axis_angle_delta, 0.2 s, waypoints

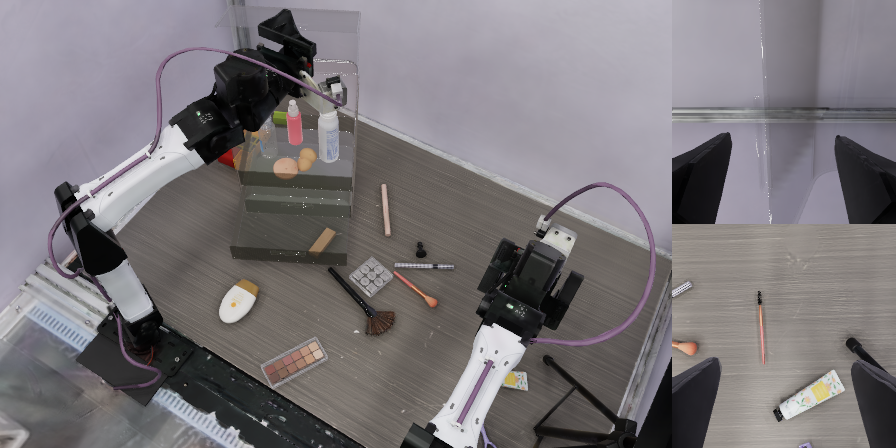R 372 -311 225, 77 -2 -64, -1 -100 1, 88. L 453 214 499, 100 4 -1, -1 1 -100, 70. Camera -231 -288 1215, 47 28 -84, 51 -86 0

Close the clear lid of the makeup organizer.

right position: -0.1 0.1 -0.1; rotation: 0.18 0.83 -0.53 0.2; gripper: 8.9
left rotation: -0.43 -0.37 0.82 0.2; gripper: 3.0
